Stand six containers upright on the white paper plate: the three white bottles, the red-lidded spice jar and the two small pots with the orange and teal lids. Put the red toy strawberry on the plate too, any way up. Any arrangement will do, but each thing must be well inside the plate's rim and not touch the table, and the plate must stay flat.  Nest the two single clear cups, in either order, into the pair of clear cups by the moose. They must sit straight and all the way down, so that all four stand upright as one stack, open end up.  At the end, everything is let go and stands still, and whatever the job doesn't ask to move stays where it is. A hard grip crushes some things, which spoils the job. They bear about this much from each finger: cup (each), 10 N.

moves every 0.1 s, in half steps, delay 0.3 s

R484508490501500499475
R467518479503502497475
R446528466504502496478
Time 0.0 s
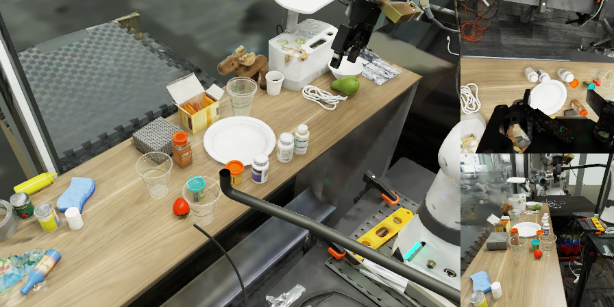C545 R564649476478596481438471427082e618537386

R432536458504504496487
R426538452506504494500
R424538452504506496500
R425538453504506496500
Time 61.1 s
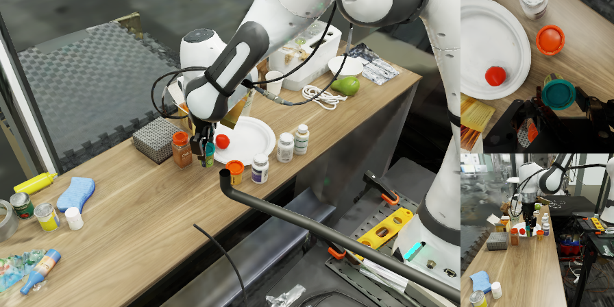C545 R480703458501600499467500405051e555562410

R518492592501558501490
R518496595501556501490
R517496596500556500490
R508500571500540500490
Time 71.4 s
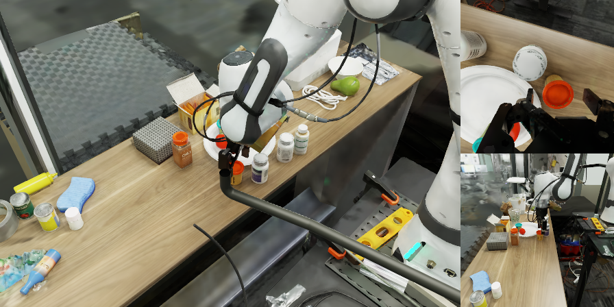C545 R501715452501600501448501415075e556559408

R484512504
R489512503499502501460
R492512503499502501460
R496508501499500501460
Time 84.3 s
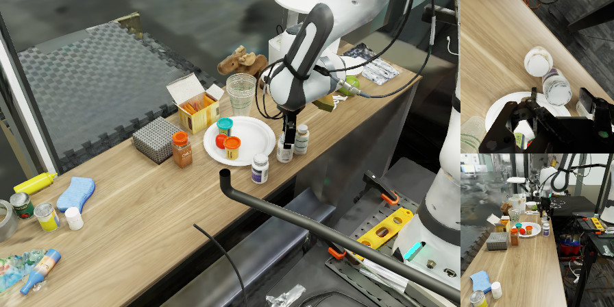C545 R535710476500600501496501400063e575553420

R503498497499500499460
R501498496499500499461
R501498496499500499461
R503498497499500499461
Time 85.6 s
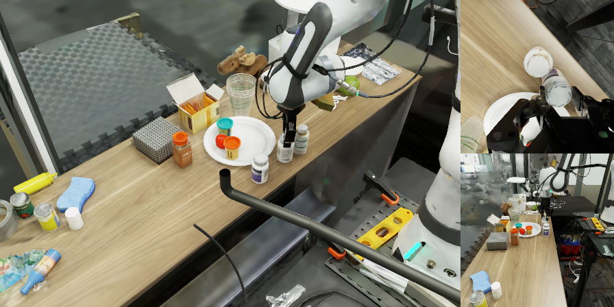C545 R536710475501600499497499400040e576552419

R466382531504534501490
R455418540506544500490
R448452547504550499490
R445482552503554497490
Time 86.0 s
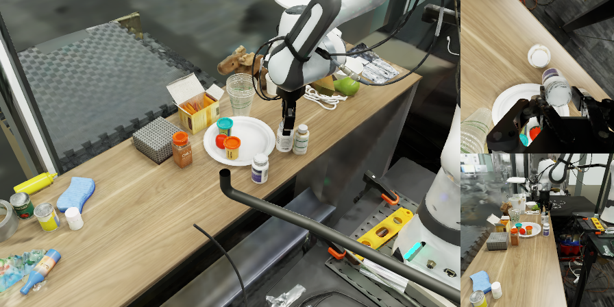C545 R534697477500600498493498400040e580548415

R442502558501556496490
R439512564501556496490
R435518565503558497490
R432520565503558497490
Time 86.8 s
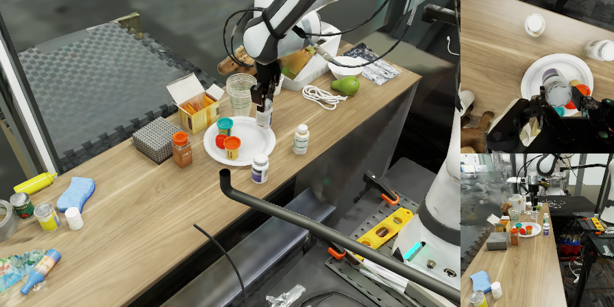C545 R519690490500600499447499415040e574551416

R458508545501538499490
R467506535501530499490
R470508533501526499490
R475508528501524499490
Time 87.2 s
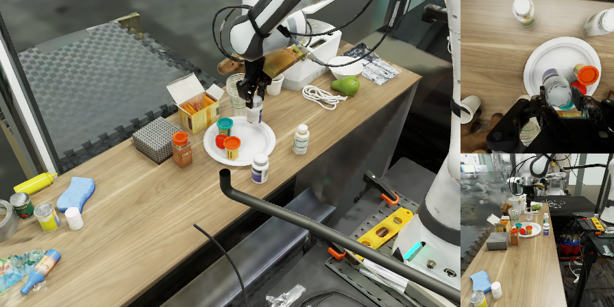C545 R512691495500600498432499426040e569556419

R473506527503524500490
R475506525504522499490
R476506524504522499490
R479504524501520499490
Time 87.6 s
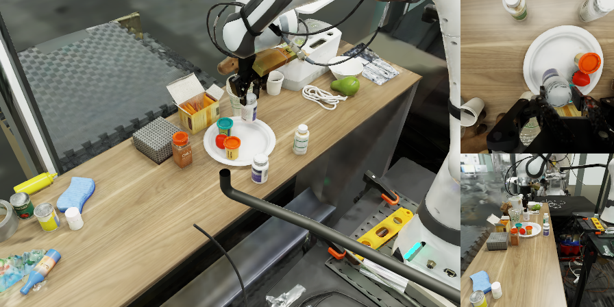C545 R508692499500600498424499435040e566559421

R479504524501520499490
R484504521501516499490
R487504518503512500490
R492504514503510500490
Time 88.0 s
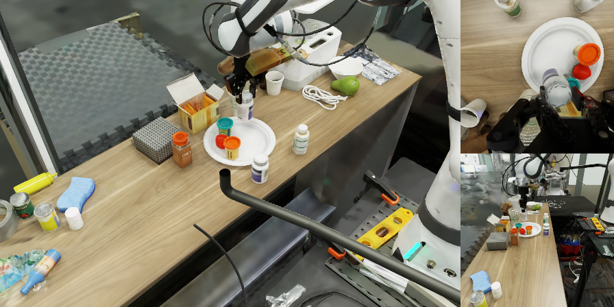C545 R506692500500600499420499440040e564560421

R493502510503508500490
R494502511503508500490
R493502510503508500490
R494502508501506499490
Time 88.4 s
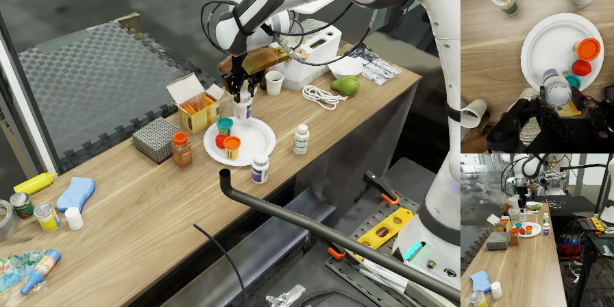C545 R505692501500600498418499442040e563561422

R496502507
R499502504
hold
hold
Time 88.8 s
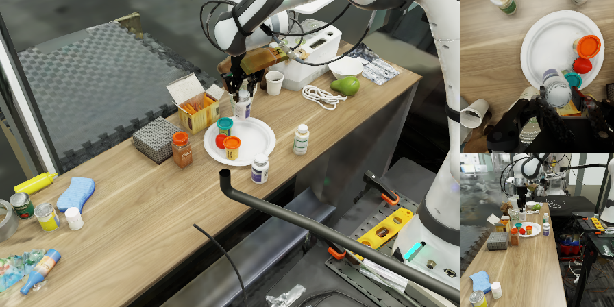C545 R504692502500600499417500444040e562562422

hold
hold
hold
R496520504
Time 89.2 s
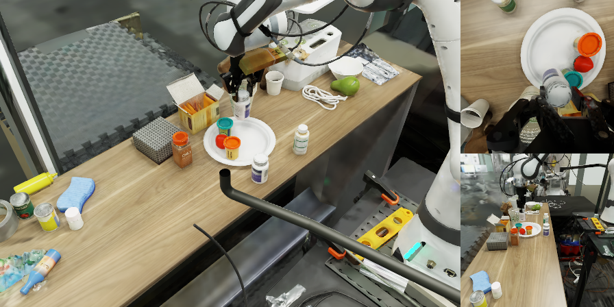C545 R504693503500600499416500445040e562563422

R492544511
R492570511
R492592511
R494590506
R499582501
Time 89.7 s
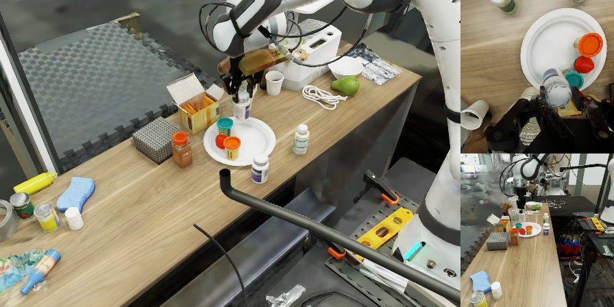C545 R504695503501600499416500445040e561564423

R499554501503498506490
R496526504503496506490
R493508507503496506490
R493498507501496507490
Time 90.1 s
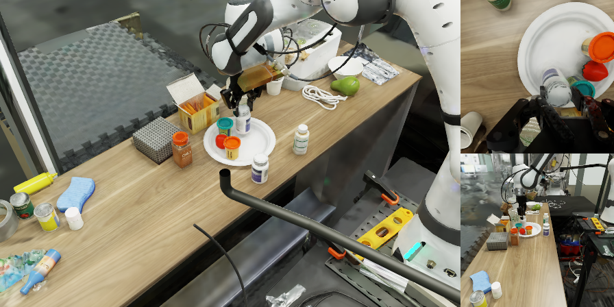C545 R505707502503600498416502446040e557570425

R493498507501496507490
R494500506501496507490
R497500503501496504514
R500500500501496504514
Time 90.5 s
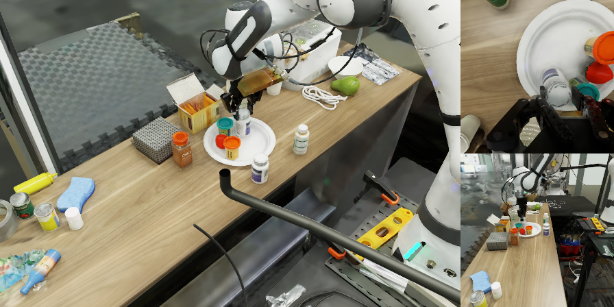C545 R505710502503600499416502446040e556572426

R500500497501498501514
R501500496500498500508
R504500493
R504500493
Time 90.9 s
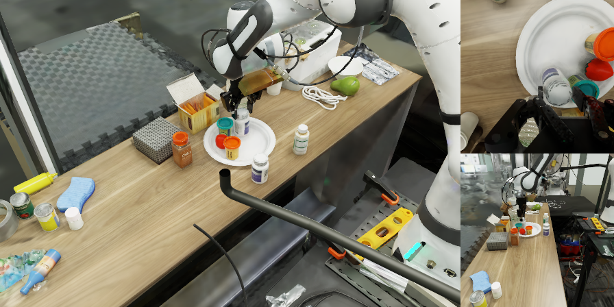C545 R504710504500600500416500445050e557572427

R504500496
R503498497
R501496499
R501496499
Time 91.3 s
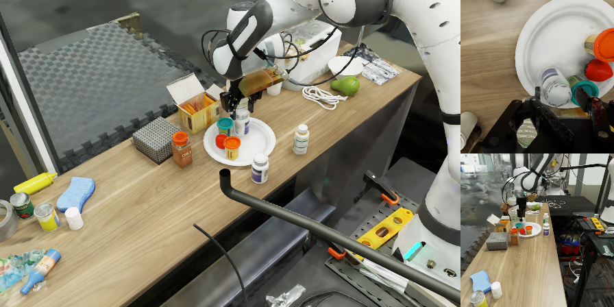C545 R504710503500600499417500445054e557572427

R501496499
R501472499
R500450497
R507432476
R517424452
R528440424499500496509
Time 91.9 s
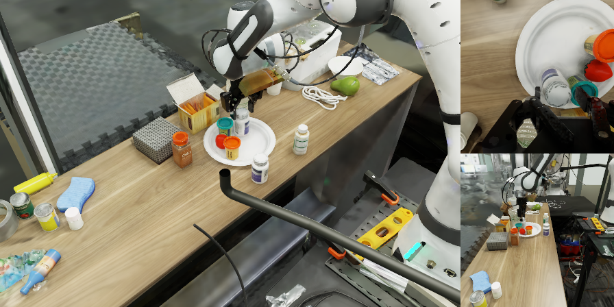C545 R504709503500600500417500445054e557571427

R537460404497502494509
R540482395499502496507
R541496397501504496500
R541502400501504496500
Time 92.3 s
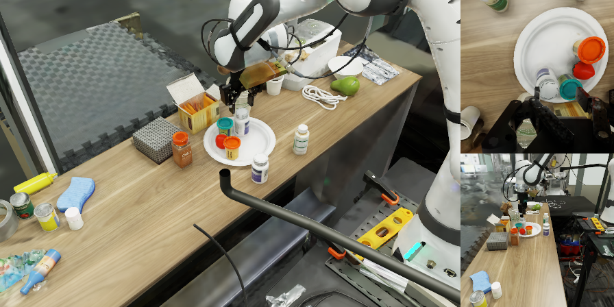C545 R504700498498600500417498444060e560564422

R540504404501506496500
R537504407503506497500
R535502408503506497500
R533502414503504497500
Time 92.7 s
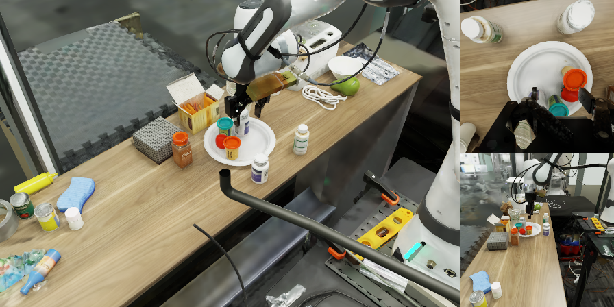C545 R508700482499600498418498443063e564557415

R528500424503504497500
R523498438504504499500
R516494462504504499500
R513494470504506499500
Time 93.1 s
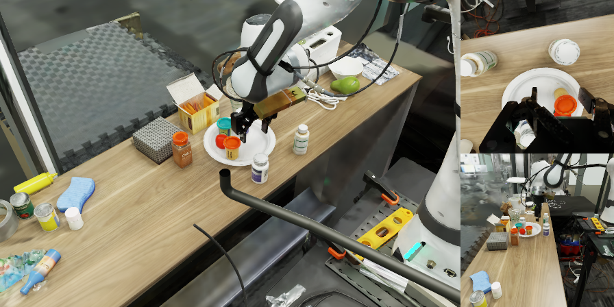C545 R512702468499600498418498443063e566553410

R510494476503506497500
R510496479503506497500
R507496482
R506496486
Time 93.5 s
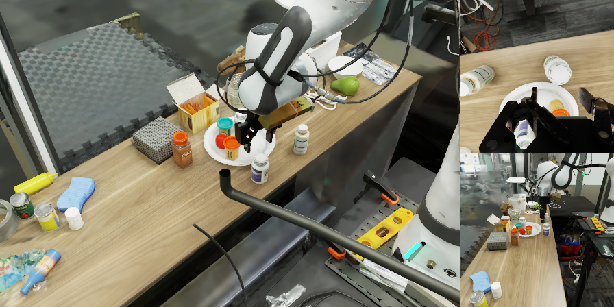C545 R515702460499600498418498443063e568550407

R504496487
R504496487
R504496487
R503496494
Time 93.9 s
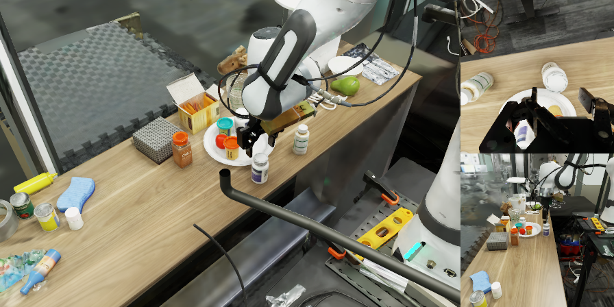C545 R516702456500600498417499444063e569549405

R501496499
R499496504
R499496507
R499494507
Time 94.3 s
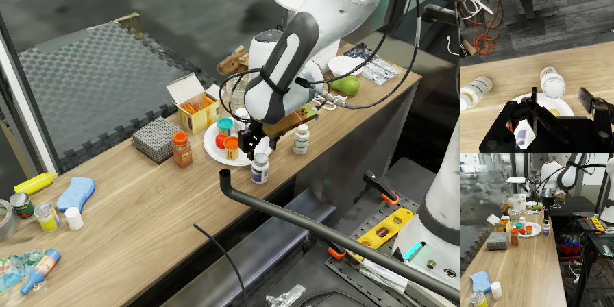C545 R517703454500600498417499444063e569549405

R499494507
R497496506
R499498504
hold
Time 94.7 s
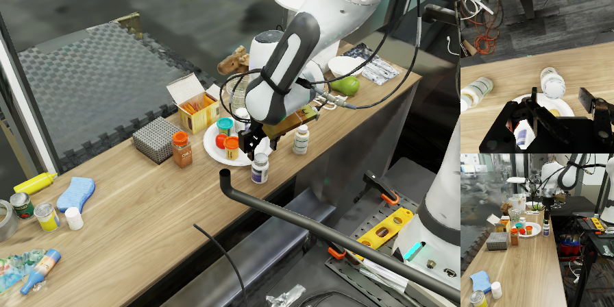C545 R517703454500600499417499444063e570549404

hold
hold
hold
hold
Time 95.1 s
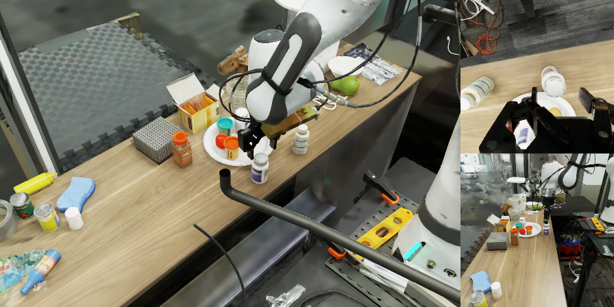C545 R517702454500600500416500445063e570549404

R494518503
R493536504
R494550503
R496562501
R494554503
R494540506
R493526507
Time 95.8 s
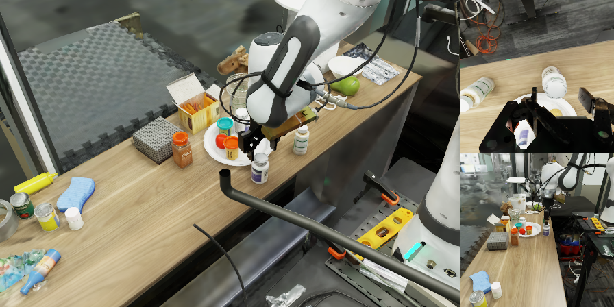C545 R517704454501600500416501445063e568550405

R490516507
R490512504
R490512504
R493512504497498503460
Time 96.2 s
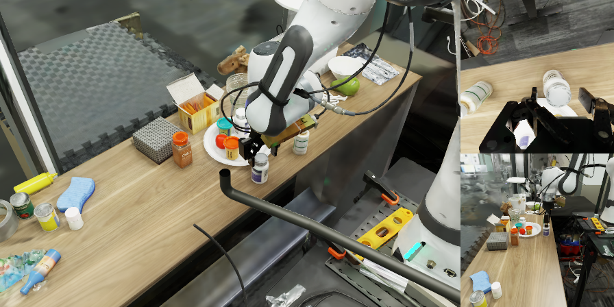C545 R518709454502600501416502446063e565552406

R497512506499496501460
R500508503500498500460
R500504500500498500460
R499500499500500500460
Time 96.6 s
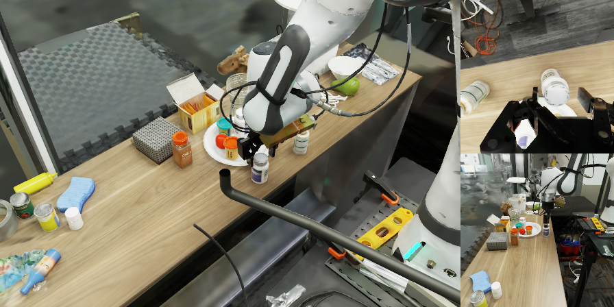C545 R516709454500600500416500446056e565553407

R500500497500500500461
R501500499500500500461
R501500499500500500461
hold
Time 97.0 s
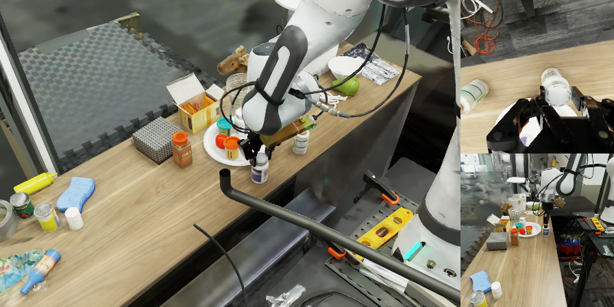C545 R516710455500600500416500445040e564553408

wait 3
R501480499
R501458499
R500420503
R500382508
R497368523
R497368534
R497402551
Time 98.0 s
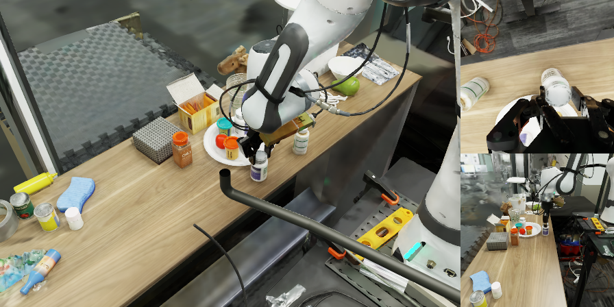C545 R515707456500600500417500444040e566552407

R496436564
R496474569500504494490
R494496568499500493490
R496508564499498493490
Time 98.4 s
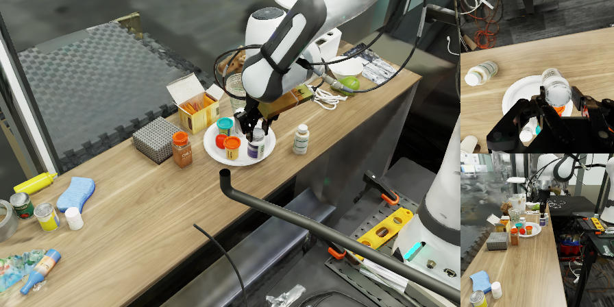C545 R513692462498600500417498444040e574546404

R499510547499498493490
R496510538
R494506531
R494502528
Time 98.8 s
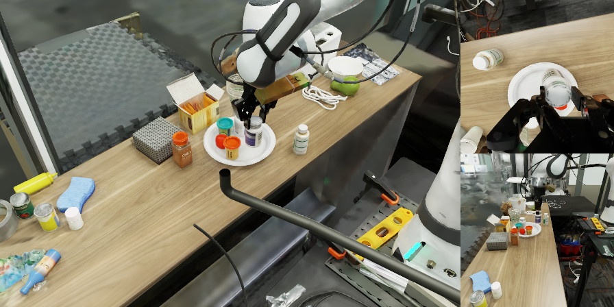C545 R512690471498600501417499445040e573548406

R494500525
R496498524
R496498521
R496498521
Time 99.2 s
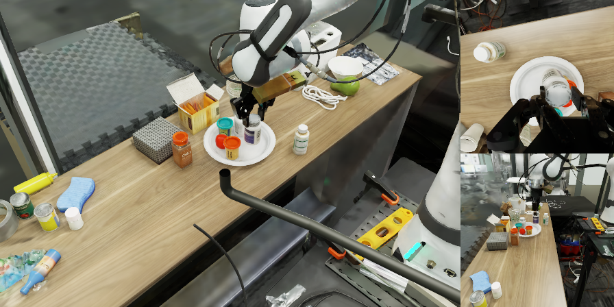C545 R511692475499600501417500445040e570550408

R496498518
R497496514
R499494510
R500492506
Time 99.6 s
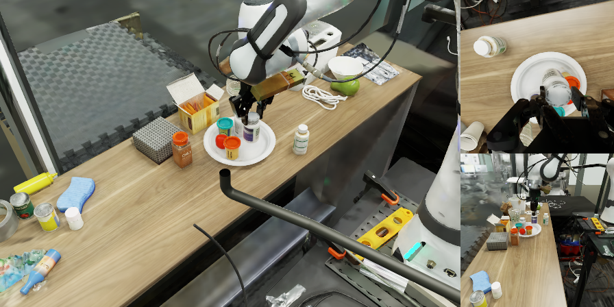C545 R510693478499600501417500445040e568551409

R500492503
R501492501
R501492501
R501494501
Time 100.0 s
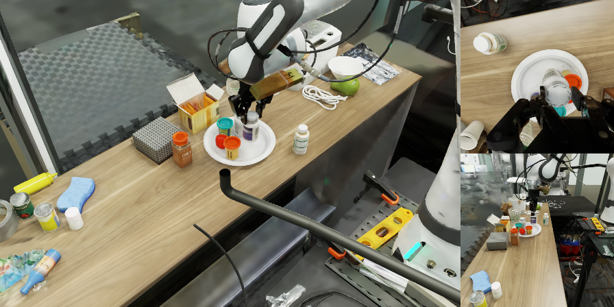C545 R510694479500600501417500444040e567552410

R500496500
hold
hold
hold
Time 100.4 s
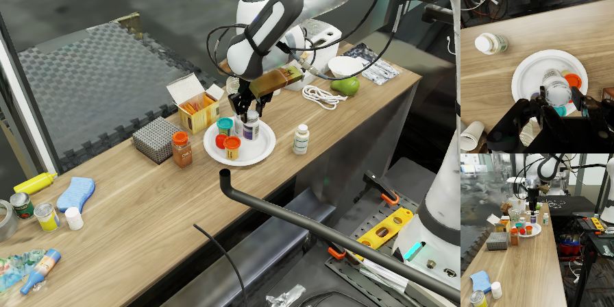C545 R510693480500600500417500445040e567552411

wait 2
R499522504
R494544508
R493572510
R492592511
R496594510
R500586506
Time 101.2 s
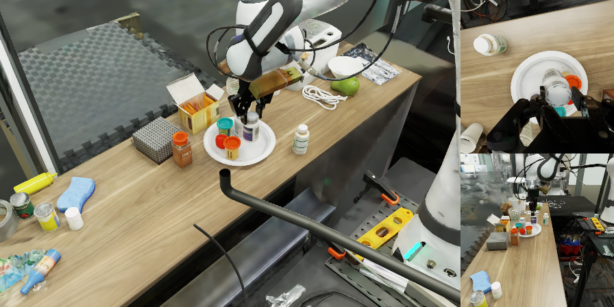C545 R510695479501600498417500445040e566553411

R499558507
R496532510
R492512511
R490502513504502504490
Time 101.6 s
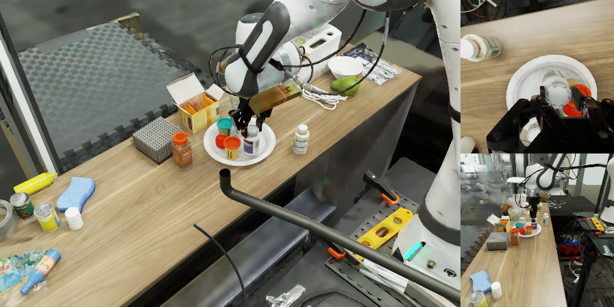C545 R511707478502600498417500445040e561559415

R494500508
R499502504
R501504501501500501514
R501504499500500500514
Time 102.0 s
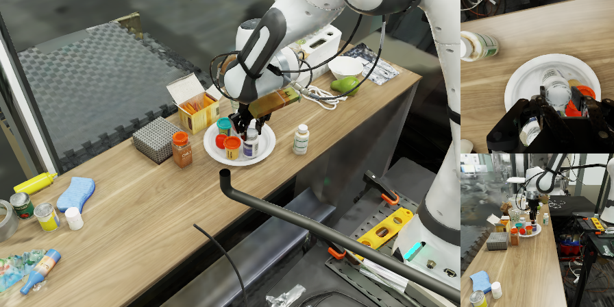C545 R510709479501600499417500445040e560561416

R501504499500500500514
R501502499500500500508
hold
hold
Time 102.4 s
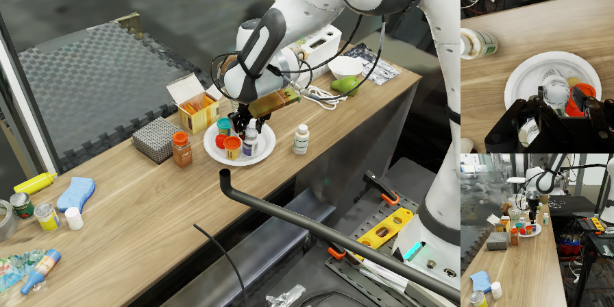C545 R510709480500600500416500445050e560561416

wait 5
R501480499
R501458499
R518430499
R535404499
R565410494
R586424490
